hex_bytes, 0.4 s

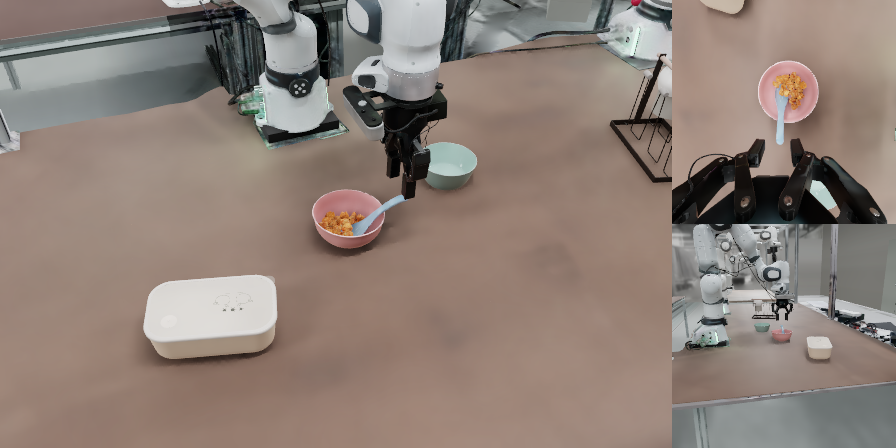R 115 675 870, 1 100 1, -37 -1 93, 42. Camera 791, 0 66 75, 100 0 0

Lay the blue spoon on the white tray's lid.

8048028038057FB7F5577
